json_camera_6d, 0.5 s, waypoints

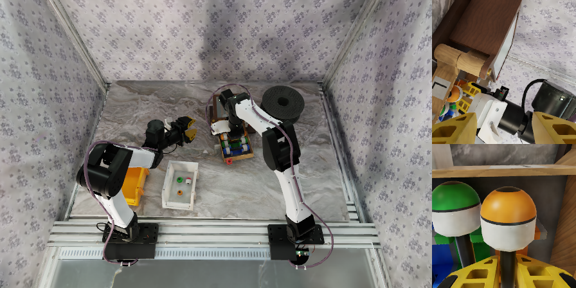R 78 -40 1058, -1 44 90, -19 -88 43, 10. L -92 -74 973, 74 -44 50, -6 -79 -61, 40. Camera 952, 0 -49 -87
{"right": {"position": [0.078, -0.040, 1.058], "rotation": [-0.981, 0.167, -0.095, -0.191, -0.881, 0.432], "gripper": 0.010}, "left": {"position": [-0.092, -0.074, 0.973], "rotation": [-0.669, -0.425, 0.610, -0.057, -0.789, -0.612], "gripper": 0.040}}

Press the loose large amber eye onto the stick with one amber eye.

{"right": {"position": [0.077, -0.037, 1.074], "rotation": [-0.981, 0.160, -0.106, -0.190, -0.891, 0.413], "gripper": 0.000}, "left": {"position": [-0.092, -0.074, 0.973], "rotation": [-0.669, -0.425, 0.610, -0.057, -0.789, -0.611], "gripper": 0.040}}
